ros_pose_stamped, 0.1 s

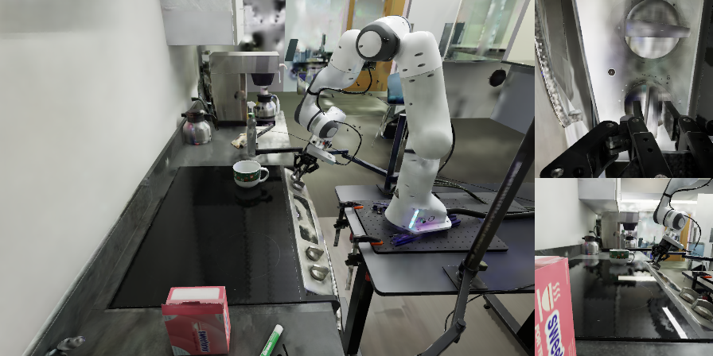R 362 -336 10, 47 1 -88, 89 0 47, 22. Camera 533 835 670, -2 -86 -50, -100 2 0
pose: {position: {x: 0.3615, y: -0.3358, z: 0.0102}, orientation: {x: 0.684, y: 0.688, z: 0.173, w: 0.166}}
gripper: {position: 0.0220}

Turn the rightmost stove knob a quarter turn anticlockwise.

pose: {position: {x: 0.3612, y: -0.3366, z: 0.0105}, orientation: {x: 0.687, y: 0.686, z: 0.173, w: 0.166}}
gripper: {position: 0.0426}
